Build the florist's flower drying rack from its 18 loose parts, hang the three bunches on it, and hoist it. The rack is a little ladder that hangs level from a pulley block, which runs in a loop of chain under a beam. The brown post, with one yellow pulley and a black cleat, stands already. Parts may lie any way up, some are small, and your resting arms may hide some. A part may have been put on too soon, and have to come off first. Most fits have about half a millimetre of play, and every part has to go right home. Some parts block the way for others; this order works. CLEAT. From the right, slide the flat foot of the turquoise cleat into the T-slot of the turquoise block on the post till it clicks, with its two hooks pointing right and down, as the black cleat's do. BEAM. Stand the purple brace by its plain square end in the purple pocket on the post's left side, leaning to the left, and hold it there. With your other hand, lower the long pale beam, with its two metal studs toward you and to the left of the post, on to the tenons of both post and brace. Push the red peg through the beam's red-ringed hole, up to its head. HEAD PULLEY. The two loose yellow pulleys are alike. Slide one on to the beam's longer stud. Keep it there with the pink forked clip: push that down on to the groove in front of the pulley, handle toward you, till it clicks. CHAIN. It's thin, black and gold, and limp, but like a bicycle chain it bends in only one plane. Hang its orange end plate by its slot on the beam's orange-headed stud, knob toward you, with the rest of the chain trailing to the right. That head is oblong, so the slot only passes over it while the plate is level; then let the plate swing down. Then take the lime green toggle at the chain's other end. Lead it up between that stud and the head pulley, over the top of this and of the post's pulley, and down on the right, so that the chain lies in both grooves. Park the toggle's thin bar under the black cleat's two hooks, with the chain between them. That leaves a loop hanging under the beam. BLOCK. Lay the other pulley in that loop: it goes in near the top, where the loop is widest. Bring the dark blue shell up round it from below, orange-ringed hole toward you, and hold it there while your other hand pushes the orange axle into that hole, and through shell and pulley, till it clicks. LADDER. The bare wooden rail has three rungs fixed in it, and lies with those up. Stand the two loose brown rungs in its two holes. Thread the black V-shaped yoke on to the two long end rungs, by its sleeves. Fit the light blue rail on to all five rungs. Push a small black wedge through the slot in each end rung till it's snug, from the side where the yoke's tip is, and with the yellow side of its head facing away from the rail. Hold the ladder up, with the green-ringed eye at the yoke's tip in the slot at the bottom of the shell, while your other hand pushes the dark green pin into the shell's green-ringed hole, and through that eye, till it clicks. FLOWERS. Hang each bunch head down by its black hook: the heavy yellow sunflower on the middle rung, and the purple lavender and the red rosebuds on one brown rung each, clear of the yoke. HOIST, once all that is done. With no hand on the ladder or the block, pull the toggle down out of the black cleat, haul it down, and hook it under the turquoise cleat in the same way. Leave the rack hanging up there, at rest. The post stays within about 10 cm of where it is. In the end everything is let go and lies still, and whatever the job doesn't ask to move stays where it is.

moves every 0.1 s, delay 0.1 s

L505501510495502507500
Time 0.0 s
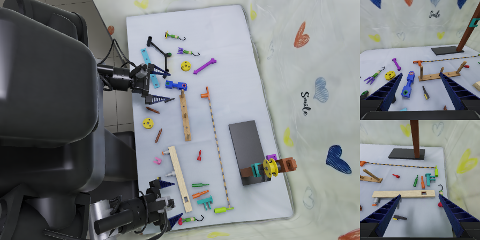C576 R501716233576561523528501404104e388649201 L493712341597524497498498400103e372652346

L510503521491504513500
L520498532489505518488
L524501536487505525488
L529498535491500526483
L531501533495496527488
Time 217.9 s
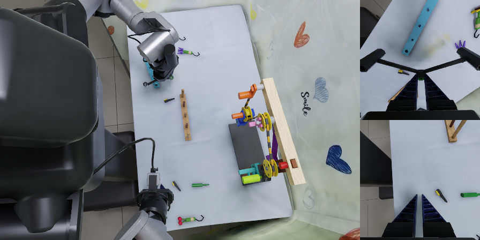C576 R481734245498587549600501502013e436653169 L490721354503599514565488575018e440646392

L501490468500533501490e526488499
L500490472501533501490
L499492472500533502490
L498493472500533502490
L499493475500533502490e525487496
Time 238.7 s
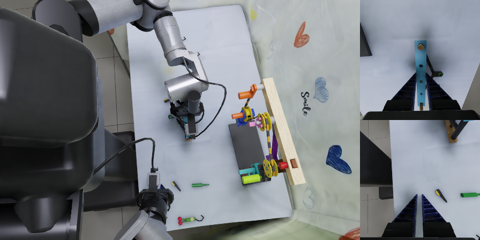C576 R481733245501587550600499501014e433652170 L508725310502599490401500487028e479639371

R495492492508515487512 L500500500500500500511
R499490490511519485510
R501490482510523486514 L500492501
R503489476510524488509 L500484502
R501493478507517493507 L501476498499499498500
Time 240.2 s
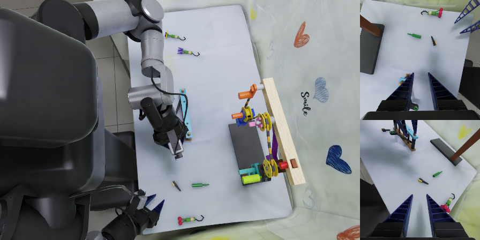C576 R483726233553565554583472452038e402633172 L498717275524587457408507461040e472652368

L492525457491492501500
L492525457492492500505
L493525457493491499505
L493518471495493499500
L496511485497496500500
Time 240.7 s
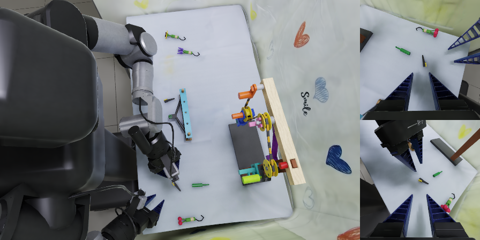C576 R483726233553565554583472452038e402633172 L495728252533578447415500447044e465667353

L499507492e499503493
L500504495500498499500
L502502499
hold
L501501501
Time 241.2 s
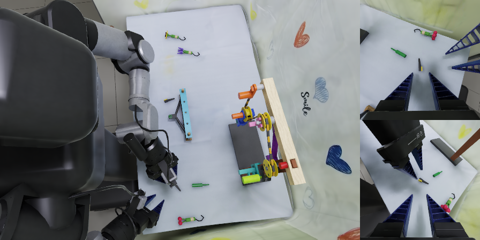C576 R483726233553565554583472452038e402633172 L494730248535577447417500445044e462670349

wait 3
L503508498500500500493
L504514496500500500493
L503514496
L502511496
L502509497
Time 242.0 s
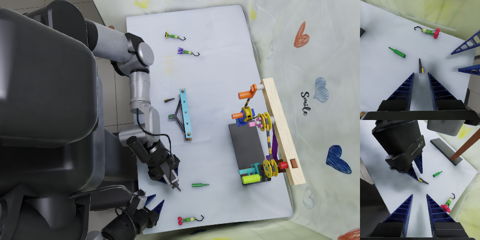C576 R483726233553565554583472452038e402633172 L495735247535577447417500444038e462671347

L501507497
L501505498
L501505498
L501507498
L500507497e505498497
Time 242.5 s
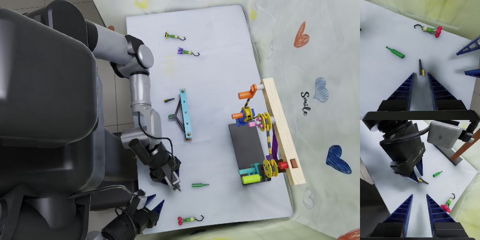C576 R483726233553565554583472452038e402633172 L496739246536577447417500444038e462671345

L500504498e506497498
hold
hold
L500500499500500500462
L500500499500500500462
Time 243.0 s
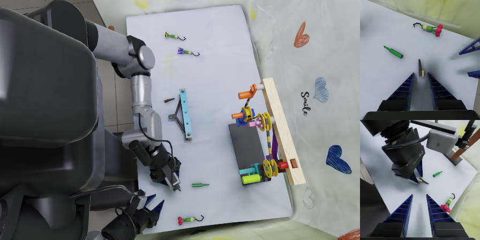C576 R483726233553565554583472452038e402633172 L496740245535577447417500444031e463671344

L500500500500500500477
L500500500500500500488
L500500500500500500489
L500500500500500500489
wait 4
L500491500
L500483500
L495475509496501500490
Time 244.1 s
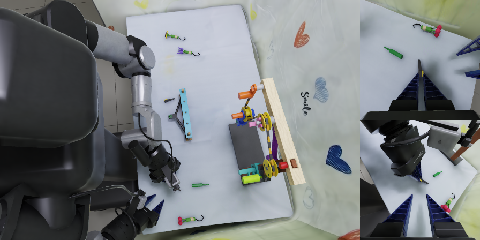C576 R483726233553565554583472452038e402634172 L496738245535577447417500444012e463670346

L489473519494501501490
R501499514503499502500 L481476531490499502490
R501499528506498503500 L476476538487499502490
R502495545509496503500 L473480544486497503490e465480564
R501494554511495505500 L475478542484496504490
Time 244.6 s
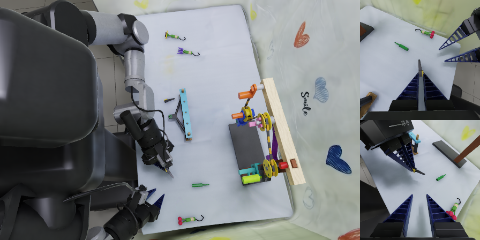C576 R483726241550564559585478452038e403638174 L488726260535568436418489444012e455665367

R504492557511495505505 L474482544483494506490
R505491556511495504505e506537524 L478483546482491506490
R507488556510494504500e508537527 L479486548480489508490
R507488554508493505500 L482488550479487509490
R511484553506492505500 L488494552478485510490
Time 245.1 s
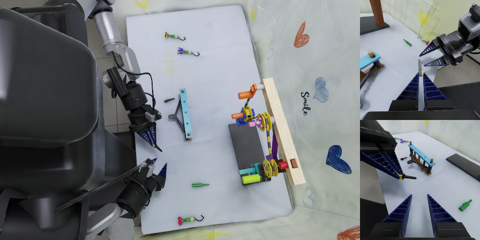C576 R484722267539556573590494457042e406654183 L478716280538548421427463443012e430650391

R513482552505492505500 L491496552476483512490
R519478549501490503507 L497501552477482513490
R521479546498488503507 L501504550477482512490
R526481542494486501507 L507506546476483512490
R527488537490484501500 L510509545476483513490
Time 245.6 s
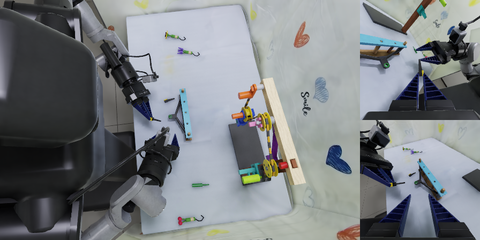C576 R492713296517557580597505475050e430673199 L475712308557517420459421454012e409645392

R526494533489484499505 L517512544477484513490
R524500531489484498500 L521514543477485514490
R520507532489485498500e573484525 L528516542478487513490
R519511533489485497500e569476526 L531518541479489513490
R514512520491489497500 L524513529487494509490
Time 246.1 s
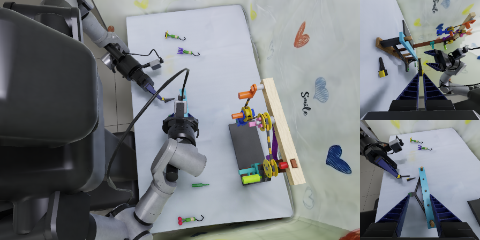C576 R503713314496571570600502503055e468674214 L486718330575501434492401490012e412655386

R509507513495494498500 L514509516495497505490
R504505506497496499500e520487503 L508504508497498503490
R503502504498497500500e521486497 L505502505
R504502499 L503501502
R502501499
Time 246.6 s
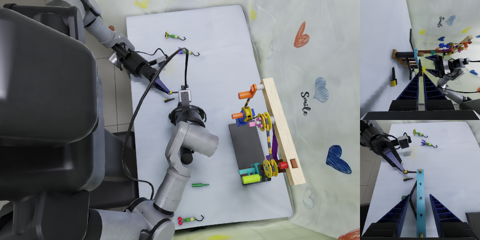C576 R507715319491576564599501513055e482667220 L492721337578500438500400499012e417659384

hold
hold
hold
hold
hold
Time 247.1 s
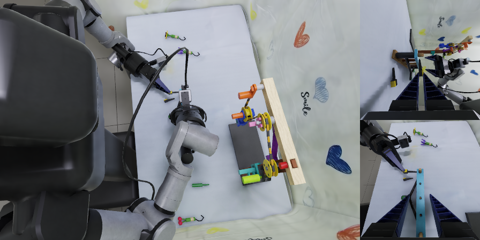C576 R507716319491577564599501513055e482667220 L492721337578500438500400499012e417659384

hold
hold
hold
hold
hold
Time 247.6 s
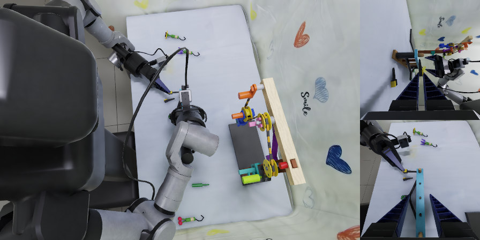C576 R507716319491577564599501513055e482667220 L492721337578500438500400499012e417659384

hold
hold
hold
hold
hold
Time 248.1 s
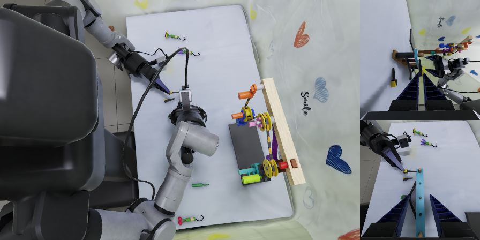C576 R507716319491577564599501513055e482667220 L492721337578500438500400499012e417659384

hold
hold
hold
hold
hold
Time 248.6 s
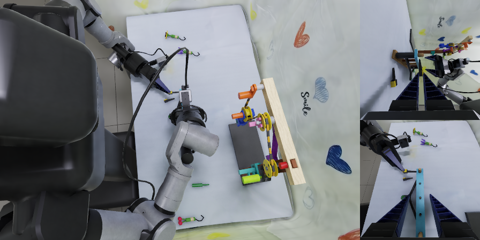C576 R507716319491577564599501513055e482667220 L492721337578500438500400499012e417659384

hold
hold
hold
hold
hold
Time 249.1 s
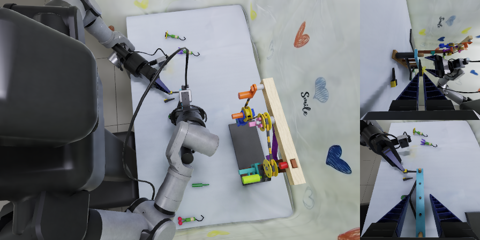C576 R507716319491577564599501513055e482667220 L492721337578500438500400499012e417659384

hold
hold
hold
hold
hold
hold
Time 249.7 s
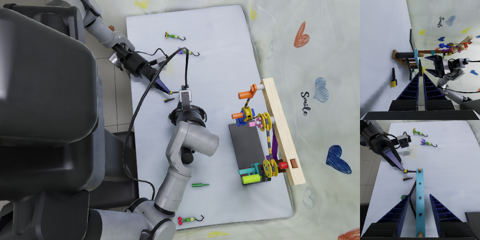C576 R507716319491577564599501513055e482667220 L492721337578500438500400499012e417659384

hold
hold
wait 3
R500507504500501500495 L501501501499499501490
R500513506500501500495 L501501502
R497513507e505497501 L501501501
